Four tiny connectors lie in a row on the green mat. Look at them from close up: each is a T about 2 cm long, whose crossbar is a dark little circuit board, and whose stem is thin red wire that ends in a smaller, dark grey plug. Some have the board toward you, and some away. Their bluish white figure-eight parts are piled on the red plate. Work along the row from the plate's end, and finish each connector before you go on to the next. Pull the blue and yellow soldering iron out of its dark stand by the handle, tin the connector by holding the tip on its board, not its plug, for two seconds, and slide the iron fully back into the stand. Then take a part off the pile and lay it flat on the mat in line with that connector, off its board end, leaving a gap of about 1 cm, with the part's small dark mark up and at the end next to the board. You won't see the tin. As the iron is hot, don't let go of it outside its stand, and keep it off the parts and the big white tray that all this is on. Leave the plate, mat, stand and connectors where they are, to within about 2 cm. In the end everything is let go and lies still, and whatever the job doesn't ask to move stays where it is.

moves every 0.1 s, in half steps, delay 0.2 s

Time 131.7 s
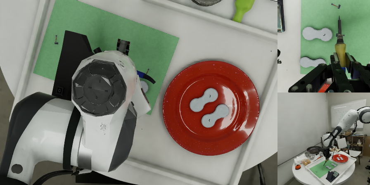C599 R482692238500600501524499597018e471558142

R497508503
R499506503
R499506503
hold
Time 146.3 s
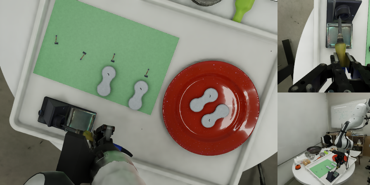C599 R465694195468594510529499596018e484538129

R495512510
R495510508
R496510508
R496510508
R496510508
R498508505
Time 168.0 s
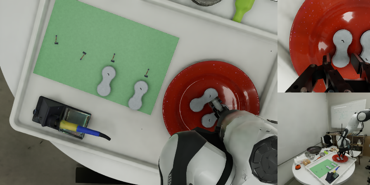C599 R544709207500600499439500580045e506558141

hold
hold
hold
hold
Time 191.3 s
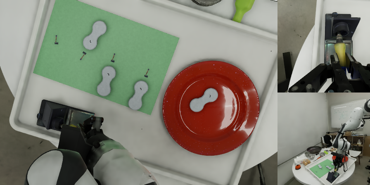C599 R456698198453588511525501597018e489544134

R529490487499504498490
R535488485499506498490
R543486483499506498490
R548484481501508497490
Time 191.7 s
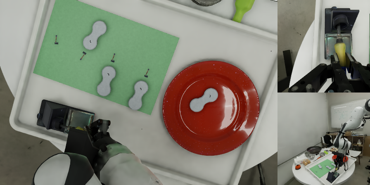C599 R460697197455589511526501596018e490543133

R552482479501508497490
R554480478501508497490
R547474466501506496490
R541468453500502494490
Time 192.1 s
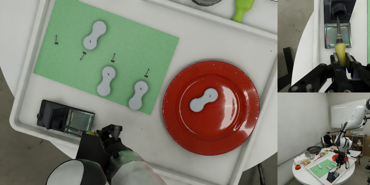C599 R468695195457590512530501595018e492540130

R513452429498492488490
R490436408496484482490
R478440468494482477490
R474448535494486470490
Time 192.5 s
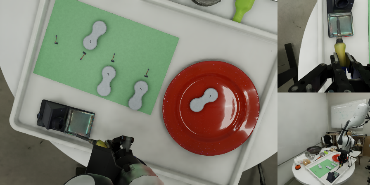C599 R473692188461591512531501595018e491535126

R477468602495492470490
R482488640497496474490
R487508660496500476490
R495524670493500479490
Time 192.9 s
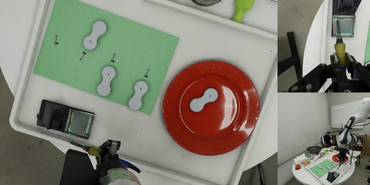C599 R470683191474596507524500597018e484530120

R501536674490500478490
R500542678489498476490
R499544675489498476490
R497544673489498476490
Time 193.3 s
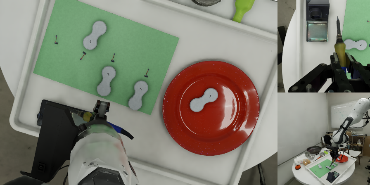C599 R469680213485599505525499597018e477536126

R490550655491498480490
R484558640493496481490
R478570604495496487490
R474578575494496489490
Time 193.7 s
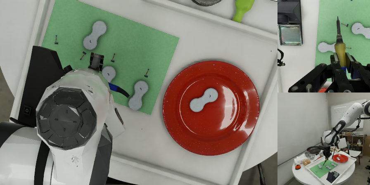C599 R468681234495600502525499597018e470549136

R479572548495496493490
R484560531494496496490
R490546520495496498490
R495534515495496498490
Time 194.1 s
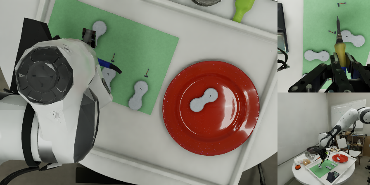C599 R465687244499600502525499597018e467560142

R498528511
R499526509
R498528507
R498528505
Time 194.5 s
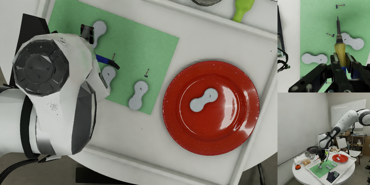C599 R464689245500600501525499597018e466563143

R497530503
R497530503
R497530503
R498528505
R498528505
R499524504
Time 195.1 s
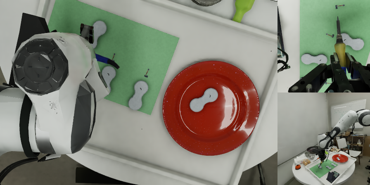C599 R463690245500600501525499597018e466564143

R500518506
R501508504
hold
R501494502
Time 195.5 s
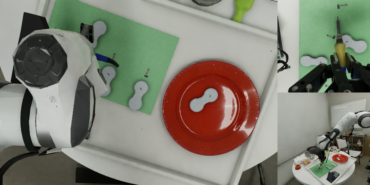C599 R463693246501600499524500597018e466567145

R502492499
R501494497
R501498496
R501498496
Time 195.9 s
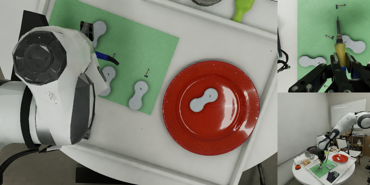C599 R463693247501600499524500597018e466567145

R501498496
R501498496
R498498494
R498498494
R498498494
R498498494
R498498494
R498498494
R498498494
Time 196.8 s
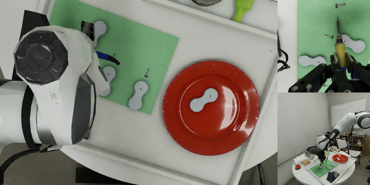C599 R464693247501600499524500597018e466567145

R499496496
hold
hold
hold
hold
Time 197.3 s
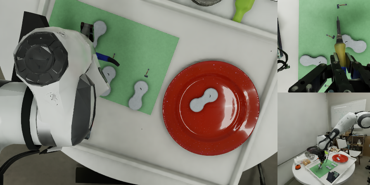C599 R463693246500600499523501597018e466567145

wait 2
R493506505
R488508507
R484512510
R483514512
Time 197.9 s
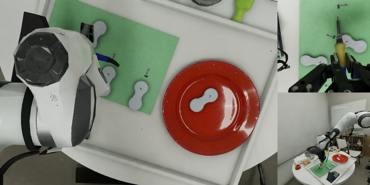C599 R463693246500600499523501597018e466566145

R484514514
R485516516
R483518519504500499490
R486518520
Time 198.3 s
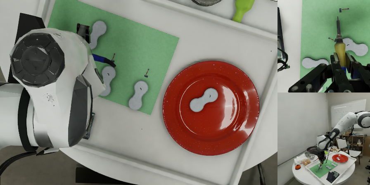C599 R461693245499600499523502597018e466566145

R488518521
R493518522
R495518523
R495518523
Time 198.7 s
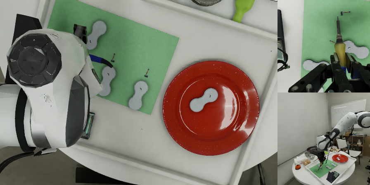C599 R459693245498600498522502597018e466567145

R495520523
R495518521
R497514516
R500508511
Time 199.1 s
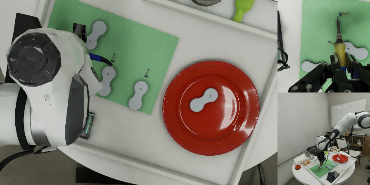C599 R459695246499600500522501598018e465568145

R502500506
R503496503
R504494499
R503496497
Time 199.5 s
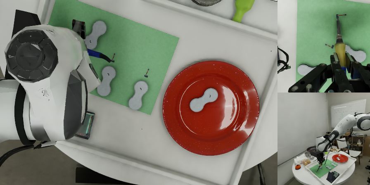C599 R458697248500600500522500597018e465571146

R502498493
R500498494
R500498494
R500498494
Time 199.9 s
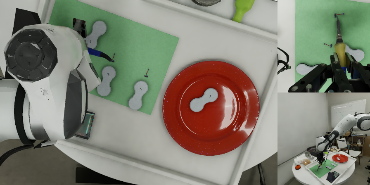C599 R459696248500600501523499597018e465571146

R500498494
R500498494
R500498494
R500498494
R498498494
R498498494
R499498496
R499498496
R499496496
R499496496
R499496496
R497496499
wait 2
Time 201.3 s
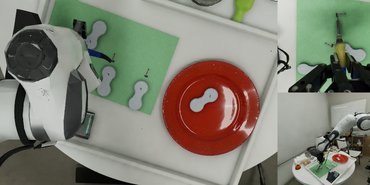C599 R459696248500600500523500597018e465571146

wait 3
R500502500
hold
R500504500
hold
R501504502
R499504503
R499504503
R499506503
R499506503
R499506503
R499506503
R499508503
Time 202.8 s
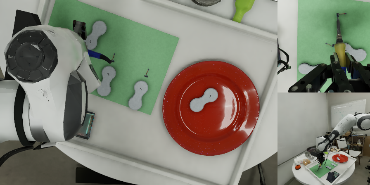C599 R459696247500600500523500597018e465570146

R499508503
R497508503
R499508504
R499508504
R500508506
R500508506
R500508506
R501506508
R499504509
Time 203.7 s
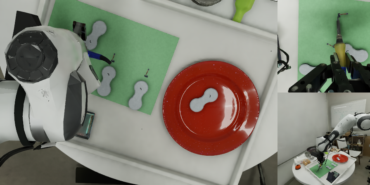C599 R459697247500600499523501597018e465570146

R499502509
R499502509
R498502507
R499502504
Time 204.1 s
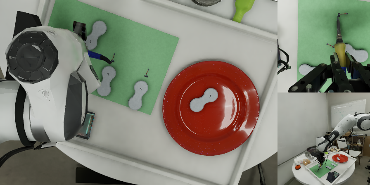C599 R459697247500600500523500597018e465571146

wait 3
R500498500
R500494500
R502490499
R501488497
R501488497
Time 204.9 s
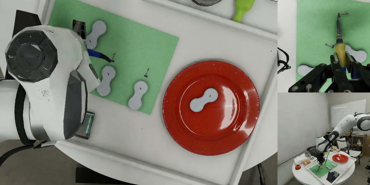C599 R458697248500600501523500597018e465571146

R502488499
R502488499
R503490501
R504492499
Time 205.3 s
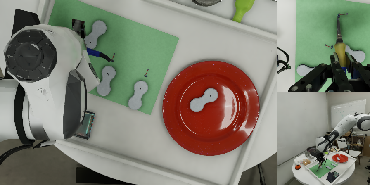C599 R458697248500600501523499597018e465571146

R504494499
R503496497
R505496496
R504496494
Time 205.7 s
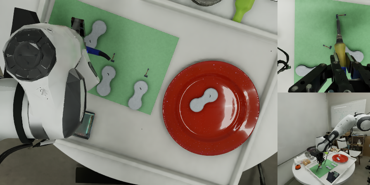C599 R458697249500600502522498597018e465572146

R504496494
R504494492
R504494492
R504494492
R504494492
R502494493
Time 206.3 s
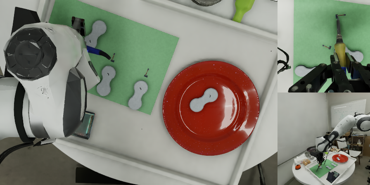C599 R458697249500600502522499597018e465572146

R501494496
R501494496
R499494496
R499494498
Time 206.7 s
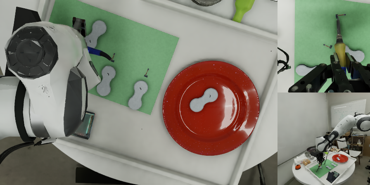C599 R458697249500600500523500597018e465572146

R499494498
R501496497
R501496497
hold
R501500496
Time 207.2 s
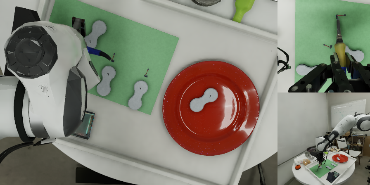C599 R458696249499600500523500597018e465572146

R501502496
R501502496
R501502496
R501502497
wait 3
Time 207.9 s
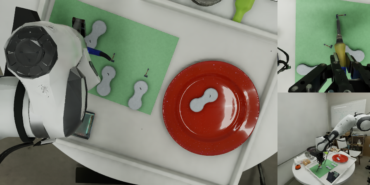C599 R458696249500600500523500597018e465572146

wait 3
R500500500
R500502500
hold
R500504500
hold
R501504502
R501504504
R501504504
R501504504
R501506504
R501506504
R501506504
R501506504
R501508504
R501508504
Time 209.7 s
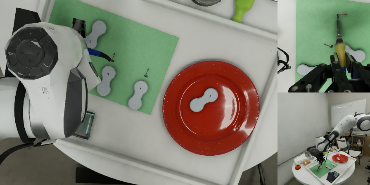C599 R458697248500600500523500597018e465572146

R501506504
R501506504
R501504502
R501504502
R501504502
R501504502
R501504502
R501504502
R501504502
R501504502
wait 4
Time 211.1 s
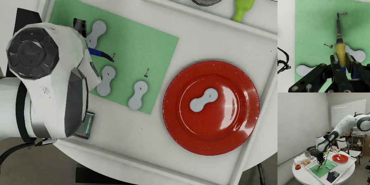C599 R459698249500600500523500597018e465572146

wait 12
R500500500
hold
hold
hold
hold
hold
hold
hold
R500500500
hold
R500500500
hold
hold
R501500497
R499500498
R506490498
R509480497
R519458482
R528434466501502502490
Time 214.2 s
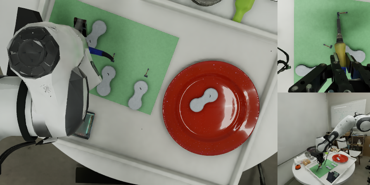C599 R459698249500600500523500597018e465572146

R530434419502502510490
R531438374503504514490
R526452336505504519490
R517462311506504523490
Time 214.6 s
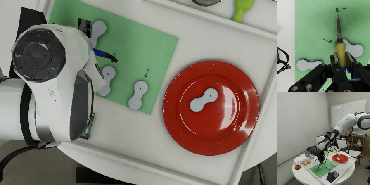C599 R462694247499600501525499597018e467567145

R515466299509504524490
R516464297509504524490
R522462296511504524490
R526460299510504522490
